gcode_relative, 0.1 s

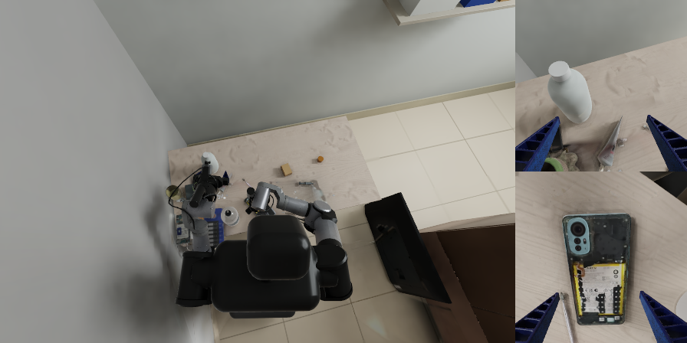R 299 10 40, 0 0 -100, -66 75 0, 92. L 441 224 235, 82 -12 -57, -13 -99 1, 103. Camera 65 31 1279, 33 -2 -94, -2 -100 1

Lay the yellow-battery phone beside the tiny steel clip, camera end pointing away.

T1 G91 G1 X-0.2 Y-0.3 Z-1.8 A0.0 B0.0 C0.0 S91.1
